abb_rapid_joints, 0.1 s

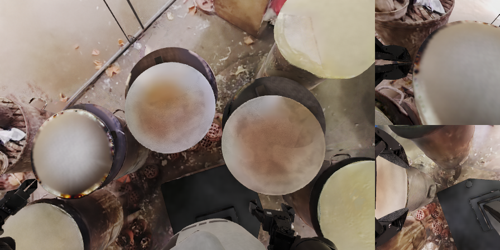R joints 81 -44 4 -157 114 -15 67, 34 -245 44, 22 -14 -97, 40 91 -4, 92. L joints -22 58 2 -20 -33 -41 -46, 387 707 16, 50 -5 -87, -81 -37 -45, 0. Camera 281 -101 967, 14 7 -99, -29 -95 -11
T_ROB_R: MoveAbsJ [81.5,-43.9,4.4,-156.6,113.9,-14.7,66.5], vmax, fine, tool0;
T_ROB_R: g_MoveTo 92.4;
T_ROB_L: MoveAbsJ [-22.5,58.1,2.2,-20.2,-32.8,-41.1,-46.1], vmax, fine, tool0;
T_ROB_L: g_MoveTo 0.0;

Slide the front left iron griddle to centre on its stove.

T_ROB_L: MoveAbsJ [-12.4,57.8,8.3,-30.3,-29.4,-36.5,-47.9], vmax, fine, tool0;
